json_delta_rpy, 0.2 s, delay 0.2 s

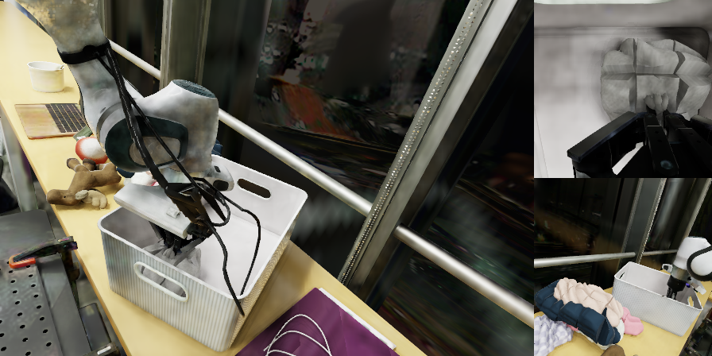R 516 20 61, -2 -1 -100, -49 87 0, 10. Camera 302 -410 540, 61 63 -48, 78 -59 22

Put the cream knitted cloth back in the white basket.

{"arm": {"position": {"x": -0.7, "y": -0.1, "z": -6.1}, "rotation": {"roll": 0.0, "pitch": 0.0, "yaw": -0.1}, "grip": 0.41}}
